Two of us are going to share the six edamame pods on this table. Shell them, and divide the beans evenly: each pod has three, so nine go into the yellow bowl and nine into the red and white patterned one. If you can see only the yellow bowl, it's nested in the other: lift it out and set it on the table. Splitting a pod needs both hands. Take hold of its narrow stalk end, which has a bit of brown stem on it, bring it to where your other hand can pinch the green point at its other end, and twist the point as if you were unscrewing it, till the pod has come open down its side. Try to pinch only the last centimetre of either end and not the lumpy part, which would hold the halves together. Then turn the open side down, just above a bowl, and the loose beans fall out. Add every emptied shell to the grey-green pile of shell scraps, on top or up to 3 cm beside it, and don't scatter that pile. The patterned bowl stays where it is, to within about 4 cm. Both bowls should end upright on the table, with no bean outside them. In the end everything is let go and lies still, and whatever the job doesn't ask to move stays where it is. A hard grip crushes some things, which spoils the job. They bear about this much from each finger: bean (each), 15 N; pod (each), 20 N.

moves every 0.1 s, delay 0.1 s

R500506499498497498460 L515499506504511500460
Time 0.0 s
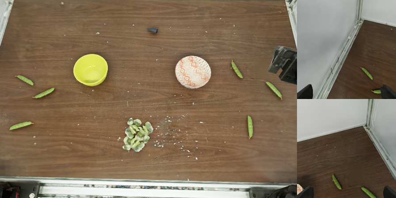C569 R591627329513551585597511479088 L379618313466560573592507538088

R501512497496493497460 L531498511507521499460
R505523495492489494468 L552500513511537502461
R510532493489486490493 L568496516515548505485
R514539491486483488495 L581496515517558510491
R515543490485480486500 L589494514518564513500
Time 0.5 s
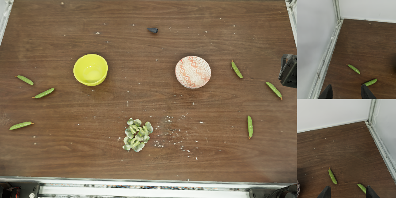C569 R594634327509557581599504487043 L395624314495556583600506502036

R515547489484478487500 L593494511523567516500
R514548488484477488500 L593495507527568516500
R513547489484476491500 L593497500529569515500
R512546489484475493500 L592497494530569514500
R511544490486474495500 L586496489532567511500
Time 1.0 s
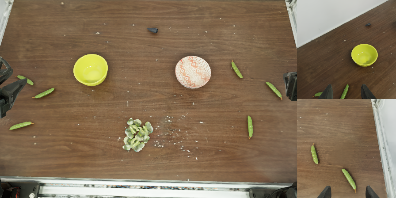C569 R604651323502573568599491507042 L425630314552544573571525434036

R508542490487474497500 L580500485532565508500
R505535492491475499500 L564502485529555505500
R502530493493477500500 L553500486528548502500
R501519496496481500500 L535500490523535501500
R500511498498485499500 L522502494518525501500
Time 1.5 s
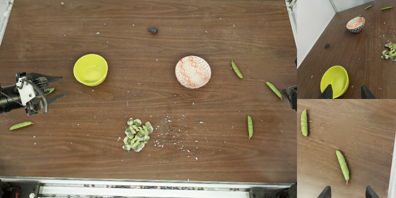C569 R609666320489583555595492530042 L447639310584540537519544412036

R498503501500489500500 L513496496514515499500
R497498503501493500500 L509491498511510498500
R497495504502495501500 L507489498509507498500
R498494504502497501500 L506491498506506498500
R498494504502497502500 L506493497505505498500
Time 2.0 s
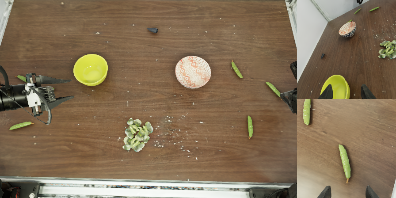C569 R609668319487584553592491537042 L449639310587537533510551415036

R498494504502498502500 L506493497504505498500
R499495503 L505494498503504498500
R499497502 L503496499502503499500
L502497500
L501498500
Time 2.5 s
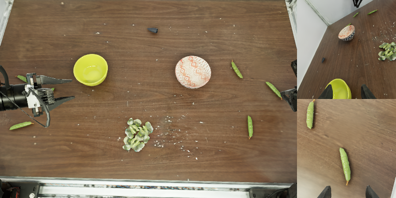C569 R609667320485583554592492539042 L450638309589535530507554416036

L500498501
L500498501
L500498502
L500498502
L500498502
L500498501
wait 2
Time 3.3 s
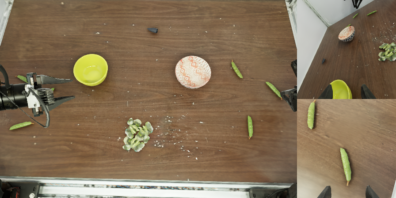C569 R609667320484583554592492539042 L450638309589534530507554416036

hold
R501506501498499500495
R502512502496498500495
R503521503493497500495
R503528503491495500495
R502527502491494499495
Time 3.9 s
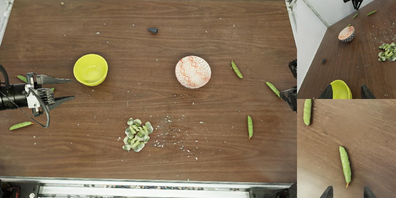C569 R609672321482586548591496541035 L450638309589534530507554416036

R501525500492494499495
R500518499495495499495
R500513498496495499495
R500508498498497499495
R500505500499498499495
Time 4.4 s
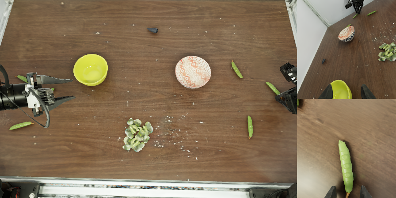C569 R610680321480589540589500546027 L450638309589534530507555416036

R500502499
R500502499
hold
hold
R500501499500499499495
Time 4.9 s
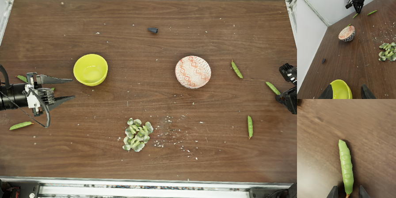C569 R610680321479590539589500547024 L450638310589535530507555417036

R500501499500499499495
R500501499500500499495
R500501499500500500495
R500501499499500500495
R500501499499500500495
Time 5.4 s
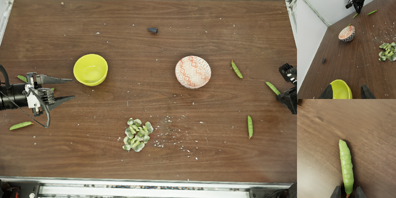C569 R610680321479590539588500547015 L450638310589535530507555417036

R500501499499500500495
R500501500500500500495
hold
hold
hold
